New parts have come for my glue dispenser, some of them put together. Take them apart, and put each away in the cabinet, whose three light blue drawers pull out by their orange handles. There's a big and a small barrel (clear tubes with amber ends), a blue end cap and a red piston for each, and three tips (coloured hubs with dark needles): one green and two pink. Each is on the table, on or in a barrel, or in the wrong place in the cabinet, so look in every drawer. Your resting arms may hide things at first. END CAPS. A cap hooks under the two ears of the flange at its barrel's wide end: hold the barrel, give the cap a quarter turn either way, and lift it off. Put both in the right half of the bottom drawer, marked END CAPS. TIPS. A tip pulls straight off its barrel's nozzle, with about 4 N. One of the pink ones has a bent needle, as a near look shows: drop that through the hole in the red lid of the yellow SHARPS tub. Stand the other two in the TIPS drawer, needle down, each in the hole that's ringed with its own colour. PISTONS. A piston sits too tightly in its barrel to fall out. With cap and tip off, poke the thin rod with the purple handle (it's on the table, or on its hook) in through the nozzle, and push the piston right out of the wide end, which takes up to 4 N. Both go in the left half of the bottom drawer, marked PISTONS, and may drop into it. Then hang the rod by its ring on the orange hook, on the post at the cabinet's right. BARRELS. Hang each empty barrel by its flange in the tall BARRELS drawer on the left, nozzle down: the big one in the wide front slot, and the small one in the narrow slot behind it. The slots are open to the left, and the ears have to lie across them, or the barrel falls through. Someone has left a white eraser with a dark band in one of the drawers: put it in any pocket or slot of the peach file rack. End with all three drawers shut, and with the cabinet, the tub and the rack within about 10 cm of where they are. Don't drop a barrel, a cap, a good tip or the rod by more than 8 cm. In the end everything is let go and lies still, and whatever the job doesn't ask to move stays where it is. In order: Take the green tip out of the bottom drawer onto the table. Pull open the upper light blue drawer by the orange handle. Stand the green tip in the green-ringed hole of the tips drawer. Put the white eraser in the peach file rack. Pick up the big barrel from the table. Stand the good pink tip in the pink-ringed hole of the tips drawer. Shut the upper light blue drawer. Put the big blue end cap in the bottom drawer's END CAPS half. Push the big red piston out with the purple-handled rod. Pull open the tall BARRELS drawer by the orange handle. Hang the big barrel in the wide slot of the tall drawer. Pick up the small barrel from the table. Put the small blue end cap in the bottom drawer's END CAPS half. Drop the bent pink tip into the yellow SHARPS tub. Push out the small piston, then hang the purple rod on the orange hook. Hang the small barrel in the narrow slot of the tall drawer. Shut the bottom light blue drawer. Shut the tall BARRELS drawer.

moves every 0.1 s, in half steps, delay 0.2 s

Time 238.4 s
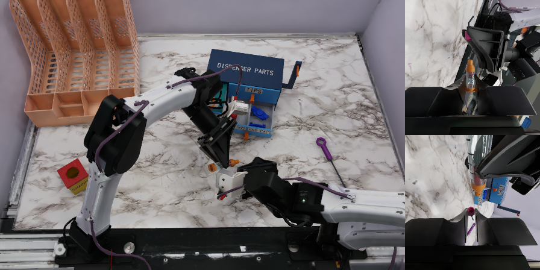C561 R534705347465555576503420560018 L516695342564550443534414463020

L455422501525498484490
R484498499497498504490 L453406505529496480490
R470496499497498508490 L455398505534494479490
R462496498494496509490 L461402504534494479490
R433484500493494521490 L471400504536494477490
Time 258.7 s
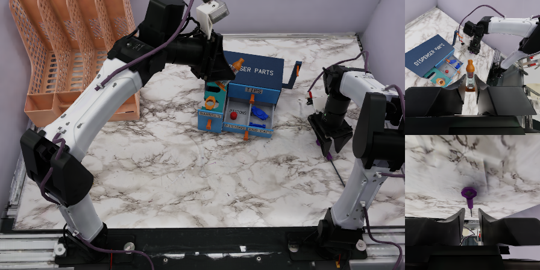C561 R596723365505598483596500527036 L517646375590538521536460416020

R497528491
R497524491
R497520491
R497516493
R497514491
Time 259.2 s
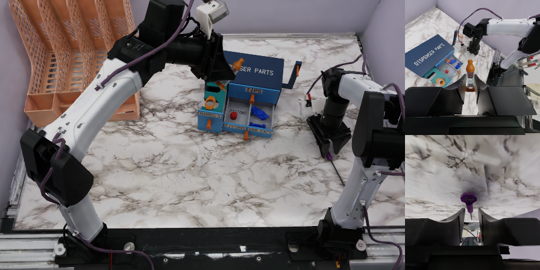C561 R596726365505599484596499527036 L517646375590538521536460416020

R497512491
R497510491
R499506496
hold
hold
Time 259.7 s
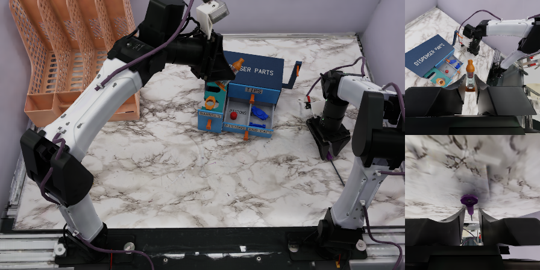C561 R596727365505598483596500527036 L517646375590538521536460416020

hold
hold
R498500500500500500464
R500498500500500500464
R500500500500500500476
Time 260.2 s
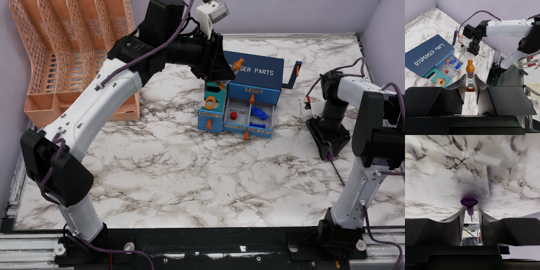C561 R596728365505598484596500527031 L517646375590538521536460416020

R500498500500500500487
R498498500500500500487
R500498500500500500487
R500490500
R500482500
R500458500
R500436502
R499424506
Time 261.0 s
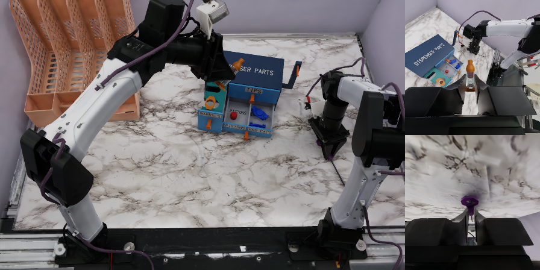C561 R596728364505598483596500527014 L517646375590538521536460416020

R500420512
R499436508
R500452502
R500466502
R501470504
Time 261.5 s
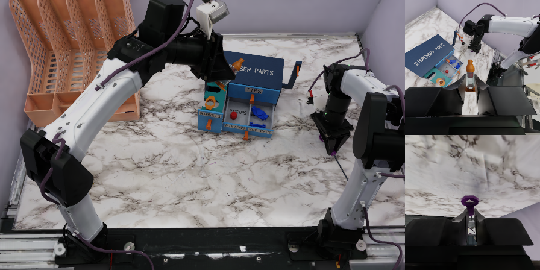C561 R596721365505598481596500527014 L517646375590538521536460416020

R501472508506502499490
R501472508508502499490
R500474510508502499490
R501480506506502501490
R499490504
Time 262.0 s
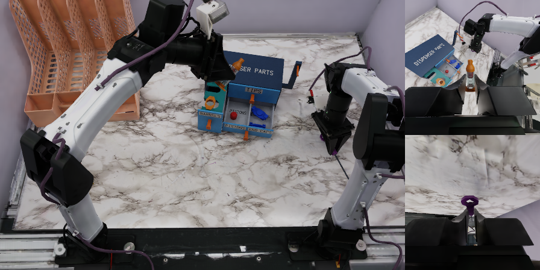C561 R596718364505598481596500527014 L517646375590538521536460416020

hold
R498506498
R498506500
R498506500
R498506500
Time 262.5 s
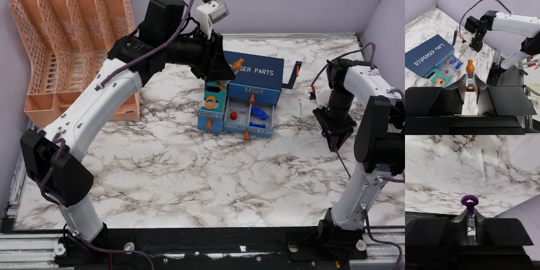C561 R596716365505599484596499527014 L517646375590538521536460416020

R498506500
R500506500
R500506500
R500506500
R500506500
R494488497504502503490 L507486507504498499490
R490468496508506503490 L512474516506498499490
R483440495515510508490 L524476528512494498490
R475412494520514511490 L534478542517492497490
R472390498528516513490 L539494547516488499490
R469382503530518513490 L543522551518486499490
R465388503528520515490 L542538557521484497490
R463398502526520516490 L538552557523484497490
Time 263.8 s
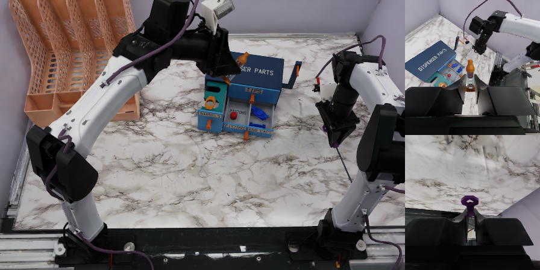C561 R593706365500600492598501521014 L521645379590536524537464414020

R460404508525522518490 L536572556521486497490
R459406516527522518490 L538578557521486497490
R458410522529520519490 L536576554521486497490
R457416530531520519490 L535578550521486497490
R456420536531520519490 L533576548521488497490
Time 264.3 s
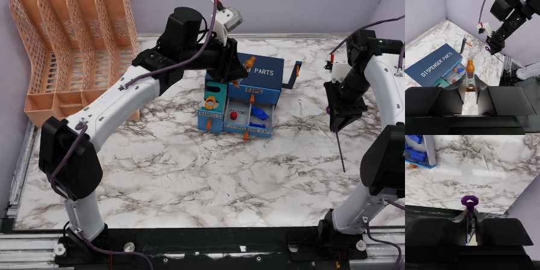C561 R588688368492599509599507509014 L527657385589533531541470414020

R455422540531520519490 L529572545521488495490
R454424549533520519490 L526574543521490497490
R451428553535518520490 L524580540519490497490
R451432555536518518490 L523576536519490497490
R451434569538520518490 L521578534519492497490
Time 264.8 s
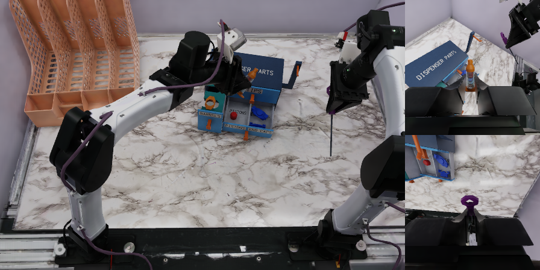C561 R583676374486596524599515497014 L531674391588530536544475414020

R449430583544520519490 L521582532516492499490
R454434584542518519490 L518568529516492499490
R455444594542518519490 L516552525514492498490
R456450602542520519490 L513538520514492498490
R455458606540518516490 L511524520514494498490
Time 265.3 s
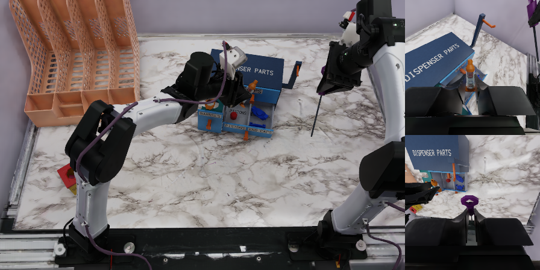C561 R576667383482589541596525488014 L534691394587528539546478414020

R455464616540518516490 L507516517512494498490
R459466621542518517490 L506514513508494501490
R462464624542518515490 L504514511506494501490
R464468624543518513490 L502512510506496503490
R467470620541518510490 L503514509504496503490
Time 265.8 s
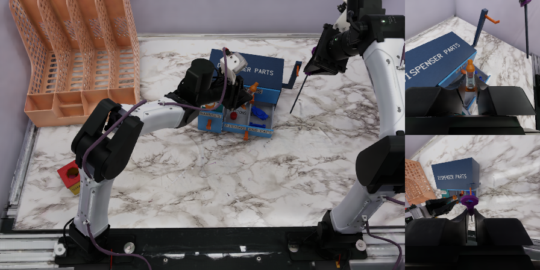C561 R570665397480581555591536481014 L535693395588525541546480413020

R470470611539516510490 L503516509503496505490
R477468598535514508490 L503516509501496504490
R483466584534512505490 L501510504
R484464574532510503490 L501502504
R484462566530508503490 L499494504
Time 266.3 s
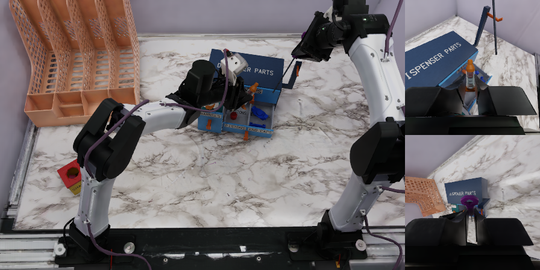C561 R565667411480573565587544477014 L536695396587525542547482414020

R485462558528506502490 L500494502
R486464550526504502490 L502492502
R488466539524502500490 L502492500
R487468532522502499490 L502494500
R484474524520500499490 L502494500
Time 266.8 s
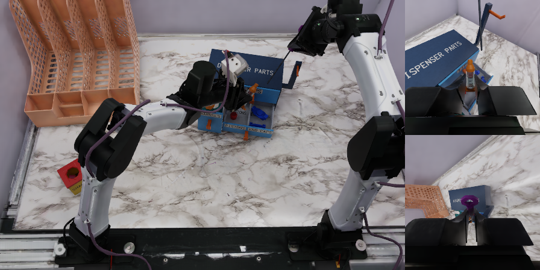C561 R564667418481569570585548476014 L536696396586526543548483414020

R483482518518500499490 L502494500
R485484516516500499490 L502494500
R486484512516500499490 L502494500
R488474512519500497490 L500494502
R490472513519500497490 L500494502
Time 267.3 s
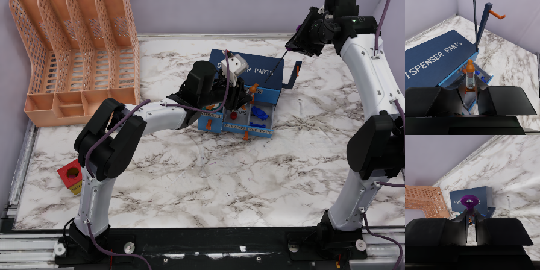C561 R563668419481568571584548476014 L536696396586526543548483414020

R490468513519500497490 L500494502
R492462513520500499490 L500494502
R492462513518500499490 L500494502
R492462511518500499490
R493462509518500499490
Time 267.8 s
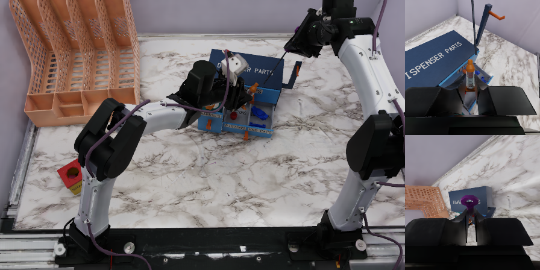C561 R562669419481568571584548476014 L536695396587525543548483414020

R495466507516500499490
R499476508512500500490
R501488508
R501504506
R502512502
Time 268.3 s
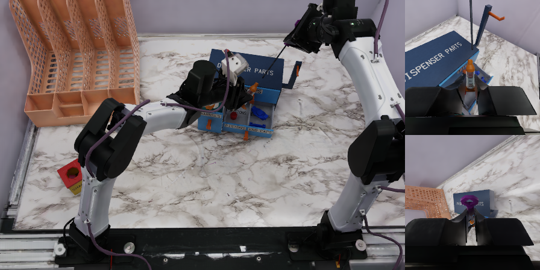C561 R561663420482562576585550480014 L536695396587525543548483414020

R502512500
R502512500
R502512500
R502512500
R502512500
R502512500
R500512500
R500512500
R498512500
R498514498
R495514495
R493512495
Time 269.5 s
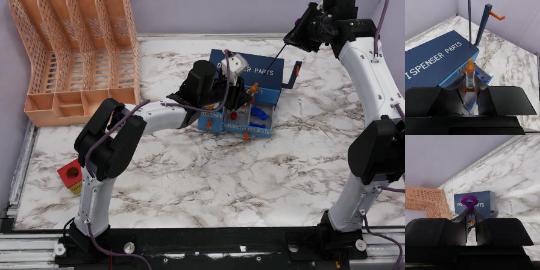C561 R561664420482561577585550481015 L536696396586526543548483414020

R490508496
R488500496
R486494498506500501490
R484488498508502501490
R486478500510502502490
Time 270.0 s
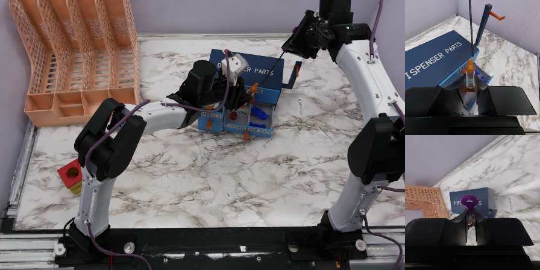C561 R561670419482565573585548478015 L536696396586526543548483414020

R488476498510502502490
R492468499512502502490
R494466501512502502490
R496464499512502502490
R496460499512502502490
